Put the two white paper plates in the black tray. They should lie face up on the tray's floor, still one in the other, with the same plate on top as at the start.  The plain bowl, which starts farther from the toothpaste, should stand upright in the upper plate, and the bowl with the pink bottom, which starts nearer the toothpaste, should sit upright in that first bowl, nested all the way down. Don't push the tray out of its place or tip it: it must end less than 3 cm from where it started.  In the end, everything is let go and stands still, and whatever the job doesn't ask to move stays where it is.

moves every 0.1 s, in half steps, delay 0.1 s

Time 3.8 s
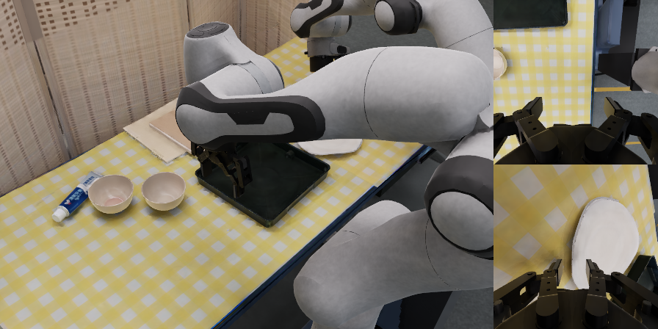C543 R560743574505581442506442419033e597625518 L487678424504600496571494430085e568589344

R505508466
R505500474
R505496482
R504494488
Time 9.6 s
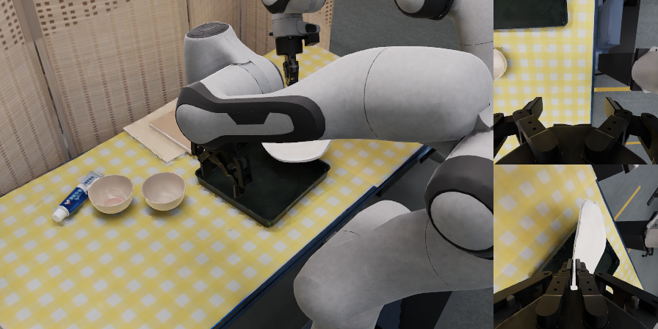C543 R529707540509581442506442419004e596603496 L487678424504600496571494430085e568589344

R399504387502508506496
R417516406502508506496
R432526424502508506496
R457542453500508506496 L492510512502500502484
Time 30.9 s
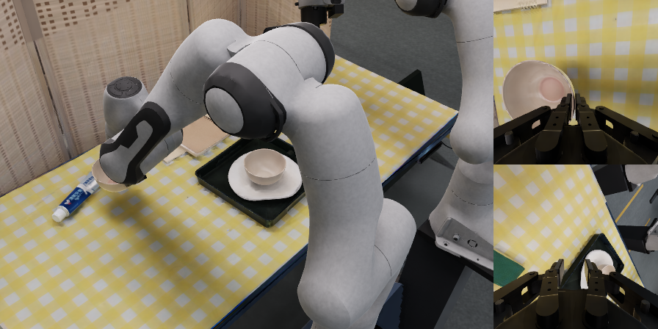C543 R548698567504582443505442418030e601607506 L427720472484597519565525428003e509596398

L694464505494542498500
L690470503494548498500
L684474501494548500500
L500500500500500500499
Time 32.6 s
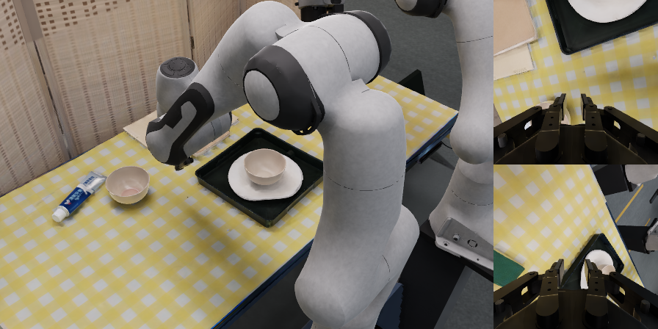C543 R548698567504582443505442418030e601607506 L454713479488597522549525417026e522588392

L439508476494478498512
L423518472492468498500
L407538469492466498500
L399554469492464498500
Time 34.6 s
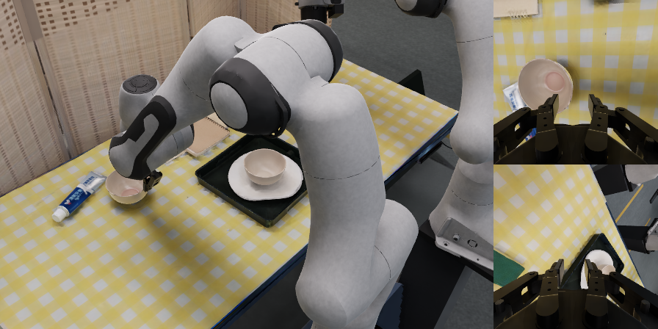C543 R548698567504582443505443418030e601607506 L432723473485598515569521431042e509596399

L498514504
L496530508
L492554514
L486572518
L481574519
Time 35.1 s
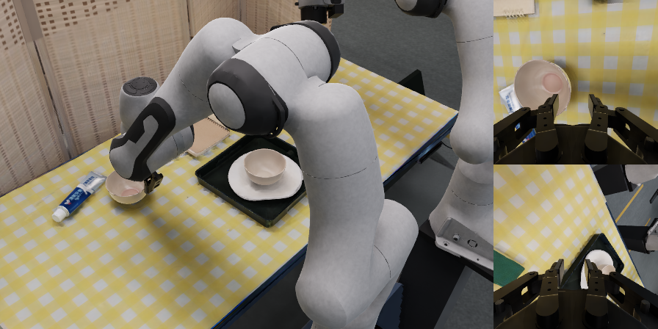C543 R548698567504582443505443418030e601607506 L432726473486598514569520431042e508597401

L479568521
L479554519504500504500
L482540517504500506500
L484524514504500506500
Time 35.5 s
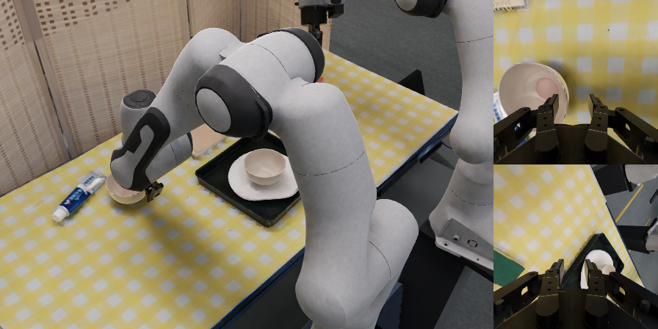C543 R548698567504582443505443418030e601607506 L431736474487598513569519430042e504602405

L486512512504500504500
L488506510504500504500
L490504510504500504500
L492504508504500504500
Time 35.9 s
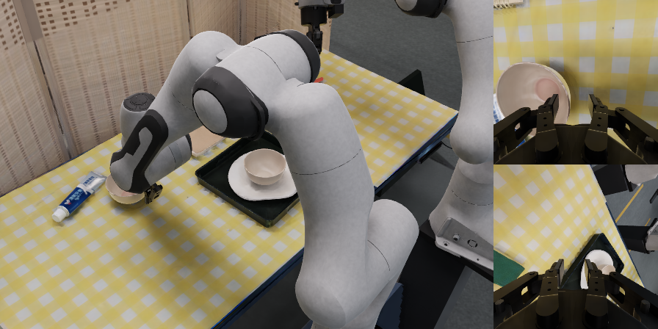C543 R548698567504582443505443418030e601607506 L430737475486598513569519430042e503603406

L492506506
L494506506504500504460
L496506504502500502460
L498504502502500502461
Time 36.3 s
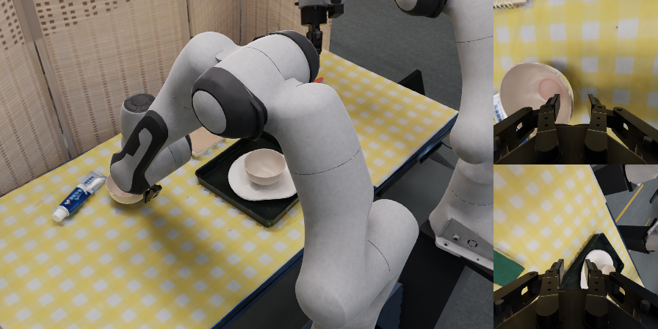C543 R548698567504582443505443418030e601607506 L430738475485598515569521431034e502604406

L500500500502500500470
L500498500500500500480
L500498498500500500490
L502498498500500500495
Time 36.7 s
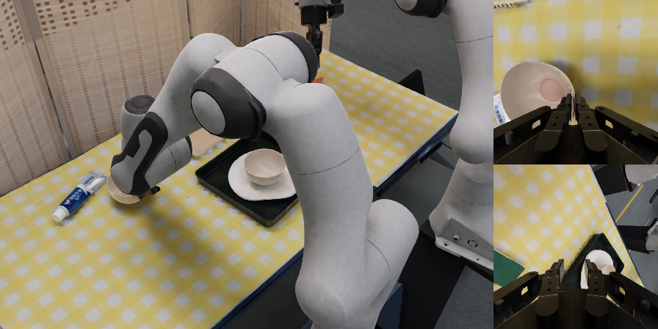C543 R548698567504582443505442418030e601607506 L429738476484598515569522431005e502604407

L502498498500500500495
L502498498500500500495
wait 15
L502474498
L502450500
L514410502500504498495
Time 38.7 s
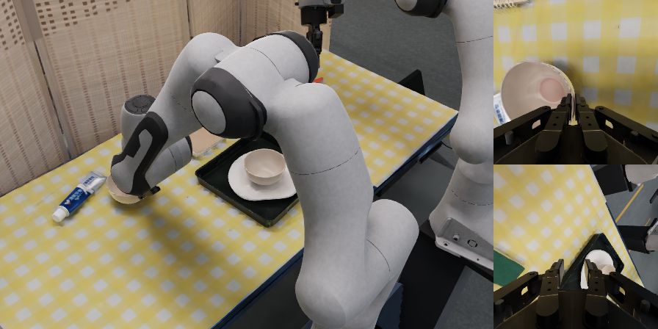C543 R548698567504582443505442418030e601607506 L429737476484597516569522431005e503603406

L530380501498506498495
L578376504498518496495
L622386509498528496495
L662418511498538496495
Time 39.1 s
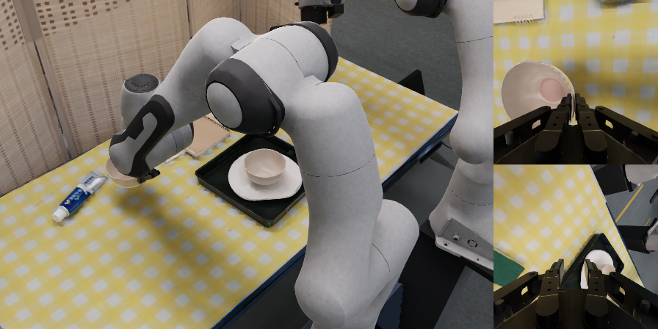C543 R548698567504582443505442418030e601607506 L433722477484597517566523429005e510597401

L682444511498544496495
L688468507498548496495
L686480507498550496495
L682486507498552498495
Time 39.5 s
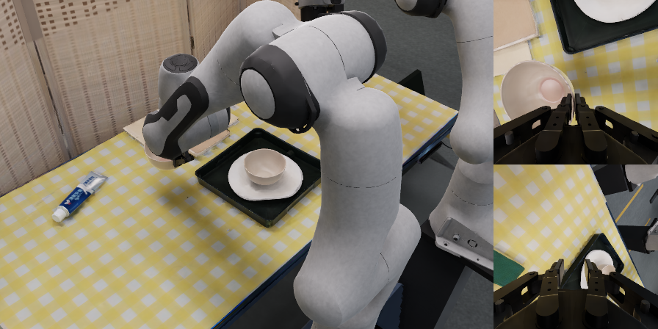C543 R548698567504582443505442418030e601607506 L458714481488597519550523416005e523589393

L678488511500552498495
L676492513502550498495
L674494515502548500495
L662500517502538500495
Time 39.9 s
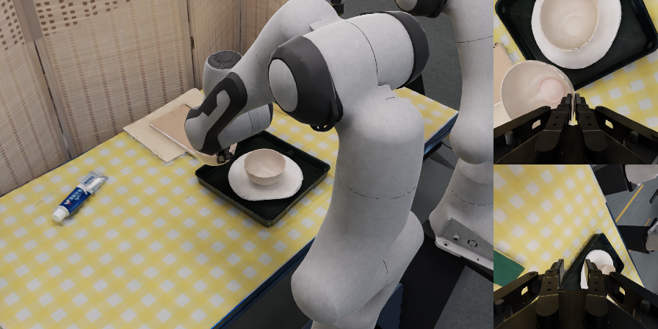C543 R548698567504582443505442418030e601607506 L485713483494598520527521406005e532585389

L650506516502530500495
L620510515504522500495
L592510513504514498495
L554506510504506498495
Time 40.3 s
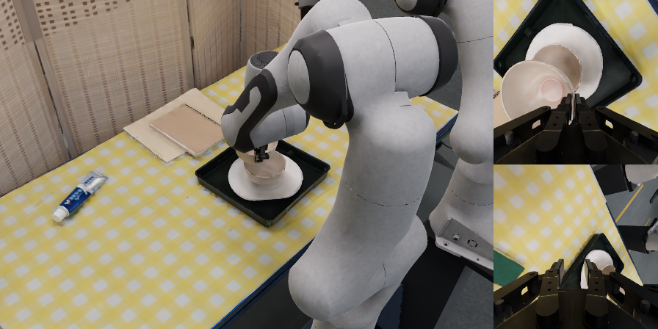C543 R548698567504582443505442418030e601607506 L508715485497598521511521403005e538584387

L526500509
L508496508
L504494508
L504496508
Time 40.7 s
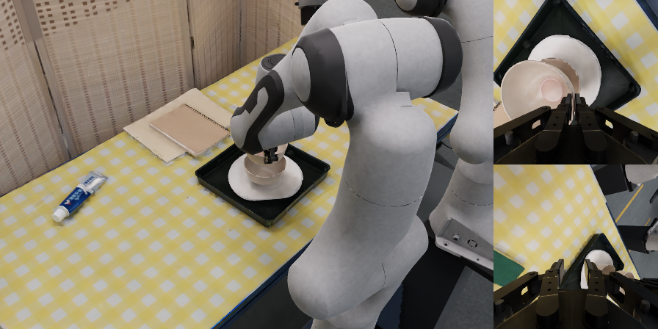C543 R548698567504582443505442418030e601607506 L512716485498598521509521403005e539584387

L504496508
L504496506
L504496504
L500498504
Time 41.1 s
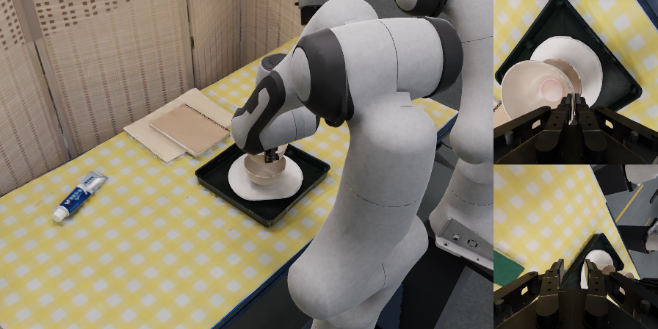C543 R548698567504582443505442418030e601607506 L513715486498598522510522403005e540584387

hold
hold
hold
hold
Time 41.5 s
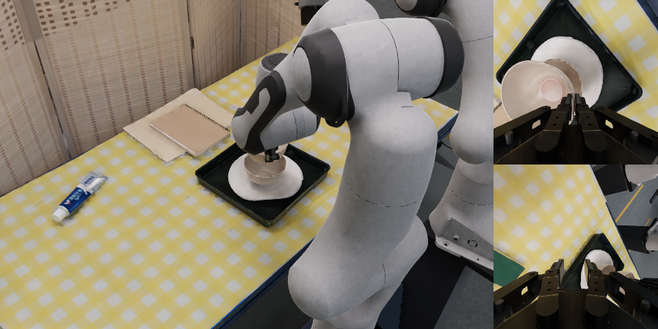C543 R548698567504582443505442418030e601607506 L513715486498597522511522403005e540584387

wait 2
L500516502
L502534500
L502556500
L502574498
L500572498
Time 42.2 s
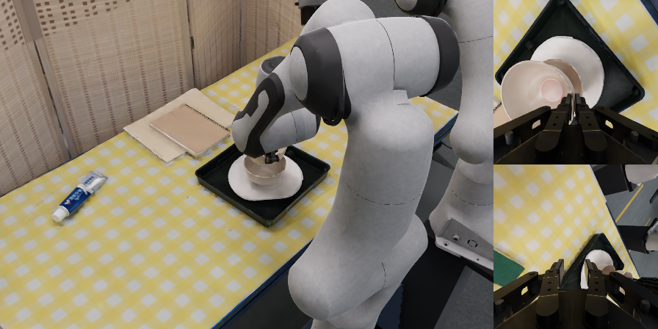C543 R548698567504582443505442418030e601607506 L513718486498597523510523403005e538584388

L500560500
L498546502
L496536502
L494530502
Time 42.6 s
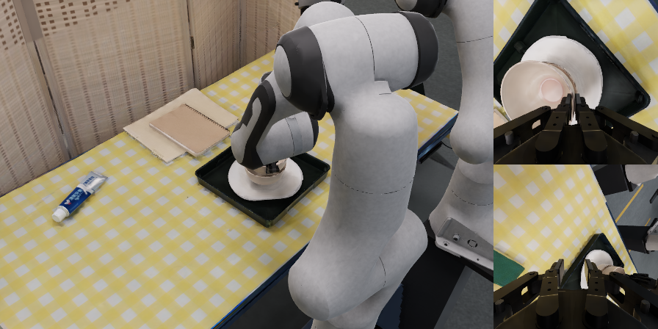C543 R548698567504582443505442418030e601607506 L514726486499597523509523403005e534586394

L494530502
L496532502
L498534504
L500528504
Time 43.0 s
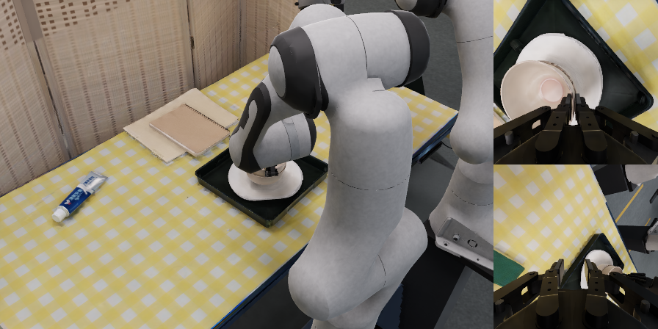C543 R548698567504582443505442418030e601607506 L513728486499597523509523403005e532587396

L502522504
L502516504
L500512506
L500510506498498502529
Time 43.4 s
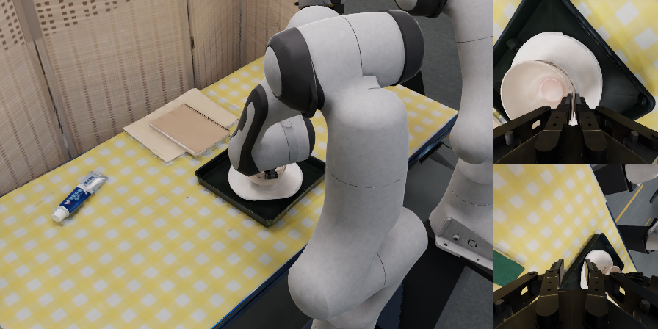C543 R548698567504582443505442418030e601607506 L513730485499597523509523403005e531588398

L500510506498498500529
L500508506498500500527
L500506504500500500518
L500502500500500500509
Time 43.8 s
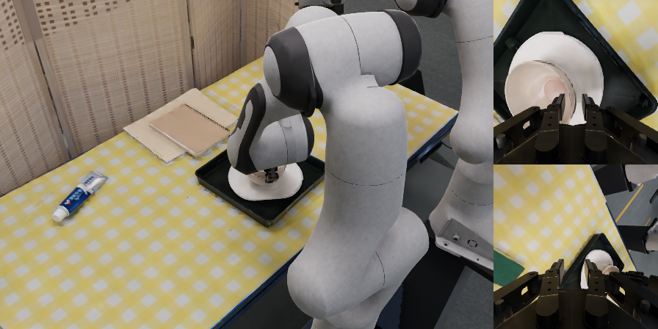C543 R548698567504582443505442418030e601607506 L513731486498598522510522403030e531589399

L500500500
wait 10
L500478494
L500458488
L503430482
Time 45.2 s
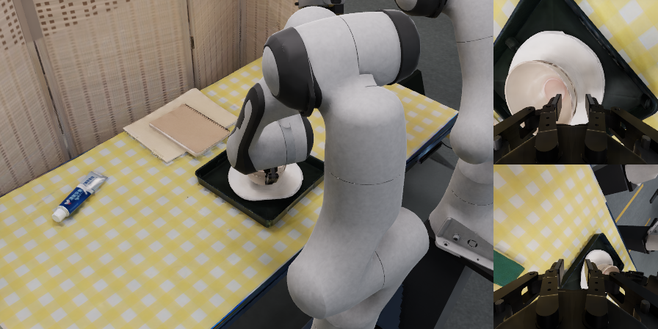C543 R548698567504582443505442418030e601607506 L513731487498597523510523403034e531588398

L503408470
L503386458
L503372448
L506384446
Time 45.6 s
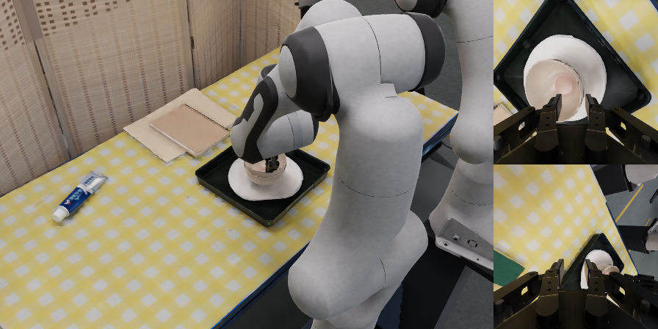C543 R548698567504582443505442418030e601607506 L513719487498597524511524403034e537585390

L508402446
L509442454
L511474462
L511496470496504498500
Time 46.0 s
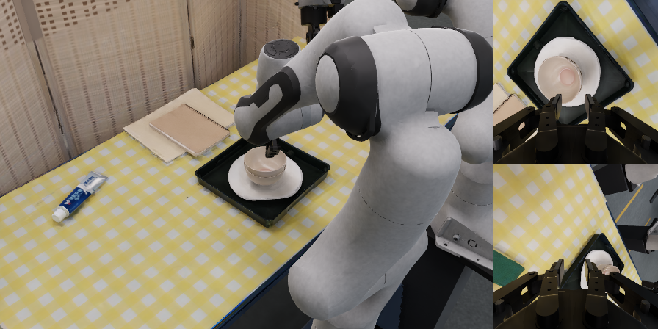C543 R548698567504582443505442418030e601607506 L512704483496597524511524404034e546582377

L511506476494504496500
L511506480494504496500
L510504482496504496500
L506502486
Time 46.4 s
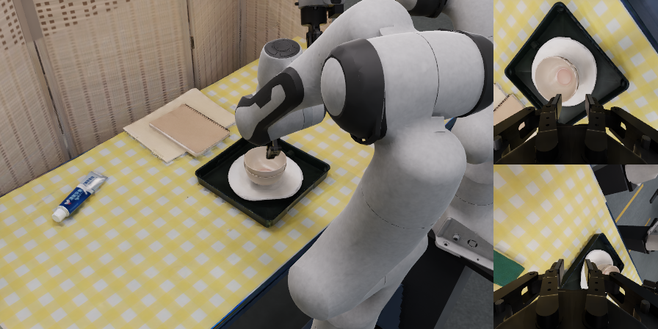C543 R548698567504582443505442418030e601607506 L513704481497597523510523403034e548582375

L504500490
L502498492
L502496496
hold
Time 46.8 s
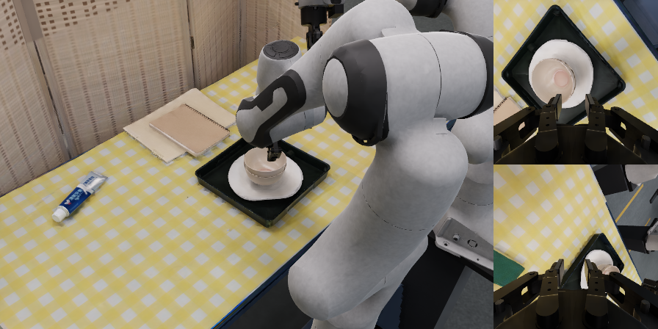C543 R548698567504582443505442418030e601607506 L513705480498598522509522403034e548582374

hold
hold
hold
hold
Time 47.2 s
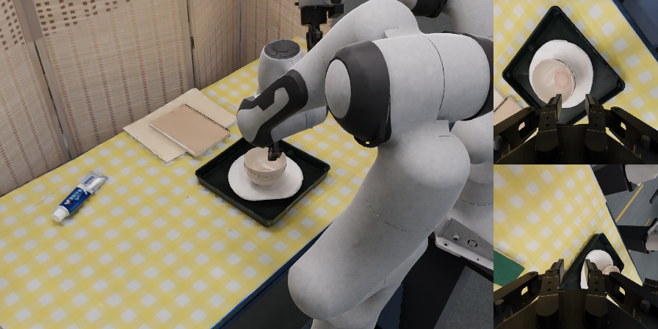C543 R548698567504582443505442418030e601607506 L514704480498598522509522403034e549582374

hold
hold
hold
hold
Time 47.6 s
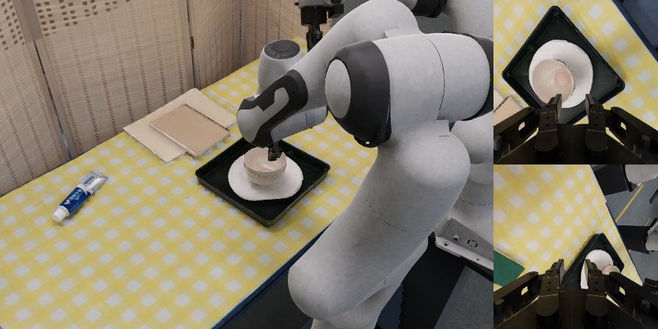C543 R548698567504582443505442418030e601607506 L514704480498598522509522403034e549582374

hold
hold
hold
hold
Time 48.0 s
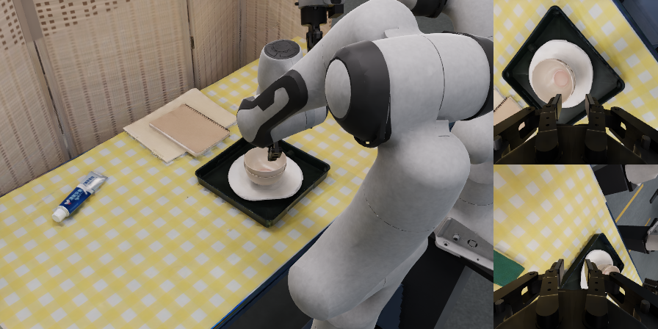C543 R548698567504582443505442418030e601607506 L514704480498598522509522403034e549582374

hold
hold
hold
hold
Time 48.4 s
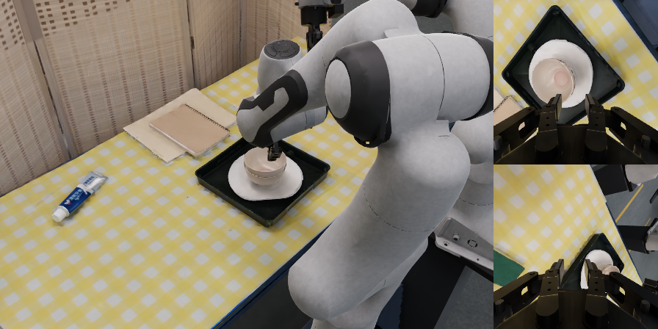C543 R548698567504582443505442418030e601607506 L514704480498598522509522403034e549582374

done
